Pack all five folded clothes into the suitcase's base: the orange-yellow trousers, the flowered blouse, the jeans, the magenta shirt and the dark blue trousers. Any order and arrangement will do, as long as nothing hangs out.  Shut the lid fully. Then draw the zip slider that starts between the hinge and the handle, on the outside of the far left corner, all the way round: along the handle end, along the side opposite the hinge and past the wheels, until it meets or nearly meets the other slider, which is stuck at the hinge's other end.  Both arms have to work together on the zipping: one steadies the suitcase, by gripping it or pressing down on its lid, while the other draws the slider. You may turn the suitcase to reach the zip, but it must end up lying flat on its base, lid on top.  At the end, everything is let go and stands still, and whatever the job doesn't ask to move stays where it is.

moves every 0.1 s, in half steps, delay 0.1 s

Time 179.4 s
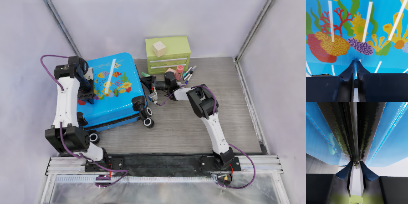C560 R471710405401506509495400502011 L414683357497597522599500512000

R500506417500494502490 L500528516
R502506413500498502490 L500528516
R501506409502502502490 L500528516
R499504421 L500528516
R500504417500502502490 L500528516
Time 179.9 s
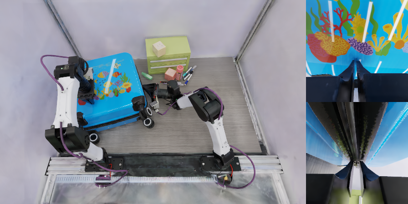C560 R475710391401506516494400502011 L414683357497597522599500512000

R500504413501504504490 L500528516
R497504424 L500528516
R499504419500504502490 L500528516
R500504415500506502490 L500528516
R506504398500510502490 L500528516
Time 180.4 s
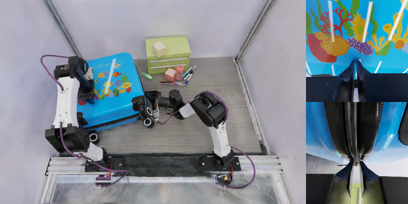C560 R478710378403506525494400502011 L414683357497597522599500512000

R509504394500514502490 L500528516
R506504396500514502490 L500528516
R502502399502514502490 L500528516
R488500403502514502490 L500528516
R479500406502512502490 L500528516
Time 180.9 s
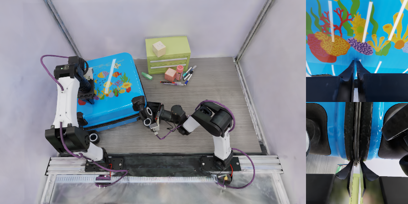C560 R481710361407506537494400502011 L414683357497597522599500512000

R465498412503512504490 L500528516
R456496419505514503490 L500528516
R450494430505518505490 L500528516
R447494441507522505490 L500528516
R437492452509524509490 L499528518
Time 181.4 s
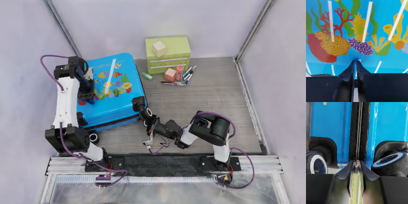C560 R474710346411507546494400503011 L414683357497598522599500512000

R425490458514526510490 L499528518
R412490460511518509490 L499528518
R405490457507512507490 L499528518
R409490458505502503490 L499526518
R403490455 L499526518
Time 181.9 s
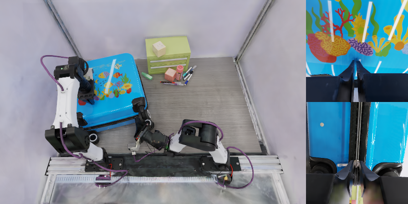C560 R460710341420505560495400501011 L414683357497598522599500512000

R396490450503492504490 L499528518
R423494470503498506490 L499528518
R455496494505502503490 L499528518
R476496499505500505490 L499526518
R480496499505498505490 L499526518
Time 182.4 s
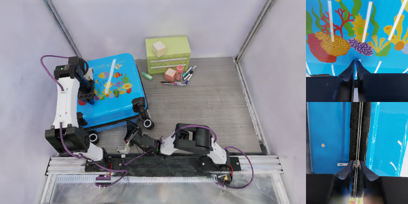C560 R453710339422505562494400501011 L414683357497598522599500512000

R480496499505498505490 L499496520502502500500
R480496499505498505490 L499466520506502501500
R480496499505498505490 L499438520512502500500
R480498499505498503490 L489444508512496500500
R482496501505498503490 L481462482510490501500
R488496502 L461488455501480496500
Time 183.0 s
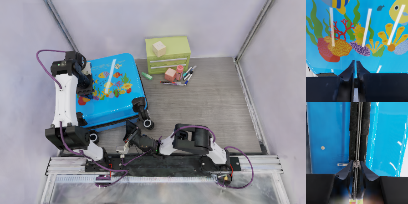C560 R451710338422504562495400501011 L413677361496596528599500513000

R494498503 L443494437501470494500
R499498504 L450492444503472493500
R499498504 L453492442505474489500
R501498504 L462494447504476487500
R501498504 L460498445502476484500
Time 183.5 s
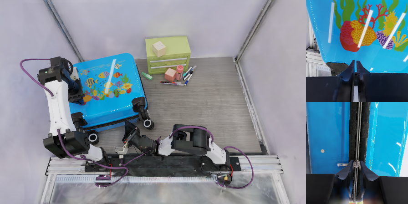C560 R451710338422503562496400500011 L402676351493596528595498533000

R501498504 L474498459502484488500
R501498504 L485496466502492488500
L492498469503496490500
L487496467503494490500
L490496469503494490500
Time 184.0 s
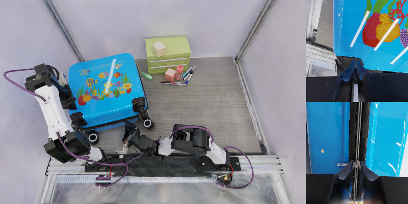C560 R451710338421503562496400500011 L394677345493596527588493546000

L494494475503496492500
L499496476503498492500
L499496478503500492500
L499496476503500492500
R503498504 L499494478503500492500
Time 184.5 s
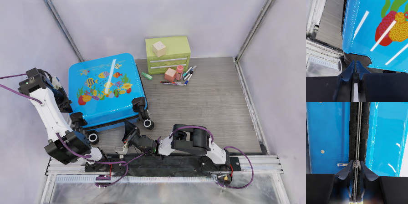C560 R450710338421503561496400499011 L391677342494596527586491550000

R503498504 L503494481503500493500
R503498504 L510494486503502493500
R503498504 L513494490503504493500
R503498504 L513494490503506493500
L513494490503506495500
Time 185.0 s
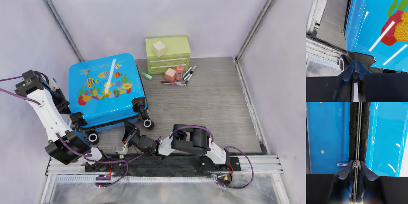C560 R450710338421503561496400499011 L390677341495596527585490552000

L513494490503504495500
L511494492501504496500
L507496495
L504498497
hold
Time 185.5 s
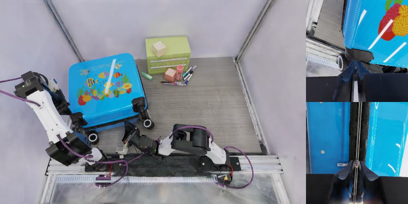C560 R450710338421503561496400499011 L392677340497596528586488550000

hold
L497498505
L497498505
L497498505
L497498505
L497500505
L496500503
hold
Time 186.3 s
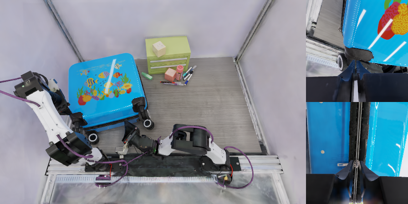C560 R450710338421503561496400499011 L392677340498596528586488550000

hold
L482514484501502496500
L463526467503504492500
L460554459500506486500
L470578462495512480500
L489576477495516480500
L499580492493514481500
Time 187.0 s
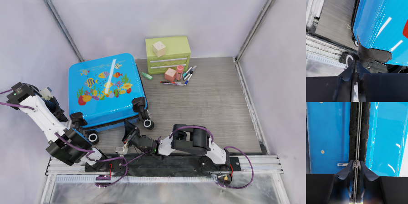C560 R450710338421503561496400499011 L385685332506597525584482552000

L506586499490510483500
L512574502490508485500
L524554499494506489500
L534532495497504494500
L553522478494504483500
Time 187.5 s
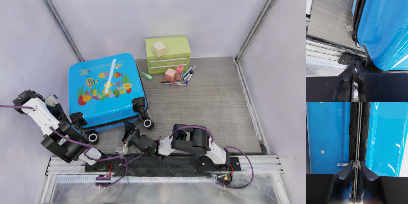C560 R450710338421503561496400499011 L387697331515597518584478550000

L565512462486502470500
R520500501 L580504454490496473500
R539500503498504500490 L599504446493492479500
R551500503 L616502433493488481500
R567500503498506500490 L634494422491486481500
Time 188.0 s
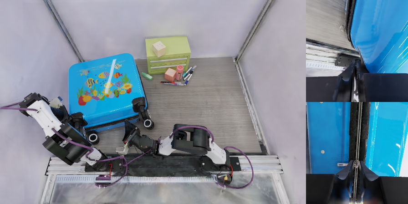C560 R452710338420504560495400499011 L391699330514596523583476550000

R576500507498508500490 L648494418489486477500
R560500508498508502490 L629500429484490472500
R552500509496506503490 L624502434484492470500
R556498512497508505490 L630504435483492468500
R571500514497508505490 L649508428485492468500
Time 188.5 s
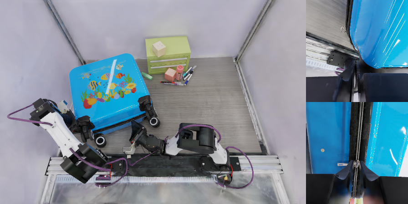C560 R461710338421505561493400500011 L401697325506596528582480554000

R562500513497508505490 L640508432485494466500
R552498511497506505490 L628508435485494464500
R552498513497506505490 L629510437478490459500
R567498519497506505490 L644512431476488457500
R557498516497506505490 L632514435475488455500
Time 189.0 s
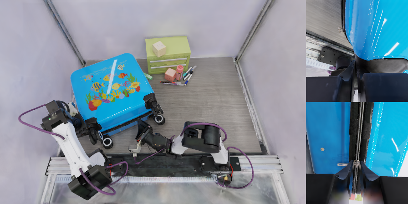C560 R472710342423507564492400501011 L416695322503594534583479552000

R548498511497504505490 L620514435477486455500
R546498512497504505490 L618514437469476454500
R561498520495504505490 L636512434465472450500
R559498518495504507490 L636512434465472450500
R557498518495502507490 L633512439463462451500
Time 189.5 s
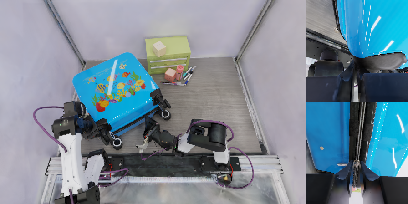C560 R482710346428508569490400502011 L432694318511593534579471554000

R553498519495498509490 L625512442457452456500
R545498516495496509490 L612510448460458461500
R547498516495496507490 L611510456463456465500
R545498518495496507490 L606510465464456471500
R536498515495494507490 L591512469469464478500
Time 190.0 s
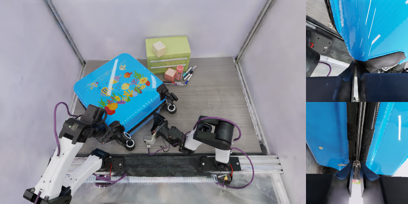C560 R491710351429509570491400503012 L447694314517594529567467566000

R544498522495498507490 L598512480473468482500
R551498529495500507490 L598508496482468486500
R548498528497504505490 L579504513492472489500
R560500536497508505490 L587496530503474490500
R571500543497514505490 L593488543512474488500
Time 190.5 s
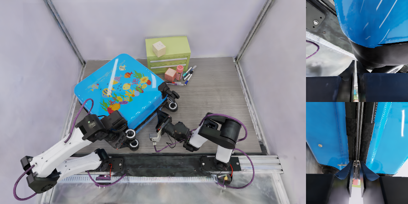C560 R494710353424510564491401505012 L459697306516598511562481576000

R562500536499516504490 L560490540517482494500
R550500527498518502490 L517496536520486499500
R538500515498518502490 L470500532521484503500
R532500512499518504490 L445504526521488509500
R532500512499518504490 L450492519523498509500
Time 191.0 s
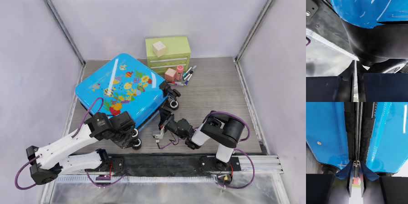C560 R497710356423510563491401505012 L464696307517598514559479578000

R532500512499518504490 L461482510521512509500
R532500512499518504490 L475456506521526509500
R532500512499518504490 L483430508523536507500
R532500512499518504490 L487434508521534507500
R532500512499518504490 L478440519522538515500
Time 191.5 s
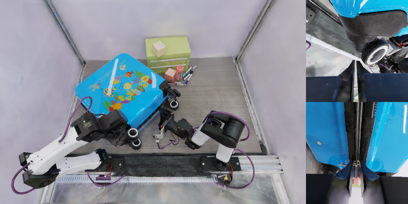C560 R497710356423510563491401505012 L462683309524594525566466567000

R532500512498518502490 L472448530521542521500
R532500512498518502490 L472462528519534520500
R532500512498518502490 L460480546517534520500
R532500512498518502490 L447500554513536522500
R532500512498518502490 L443502571513536522500
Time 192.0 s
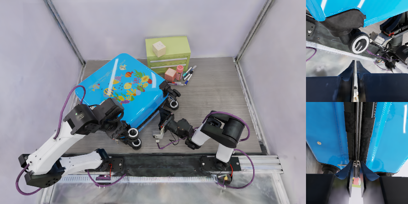C560 R497710356423510564491401506012 L458677317520593529577466554000

R532500512498518502490 L448496572513542520500
R532500512498518502490 L455496571513548520500
R532500512498518502490 L458496577513550518500
R532500512498518502490 L471496555512542512500
R532500512500518502490 L472494557512540512500
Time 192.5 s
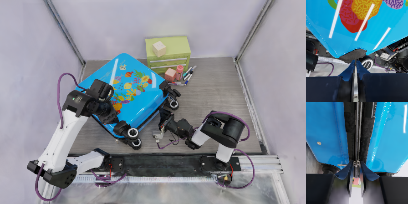C560 R497710356423510564492401506011 L448677331514595529588475540000

R532500512500518502490 L466490559514540514500
R532500512500518502490 L456488577512538516500
R532500512500518502490 L466496561510530515500
R532500512500518502490 L468496561510532515500
R532500512500518502490 L464492560510534517500
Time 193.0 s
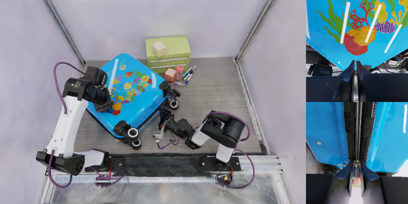C560 R497710356423510564492401506011 L442676342512595529595481524000

R532500512500518502490 L457486571512532516500
R532500512500518502490 L464492560508528515500
R532500512500518502490 L471496549506526515500
R532500512500518502490 L475494540506522513500
R532500512500518502490 L475492538508520511500
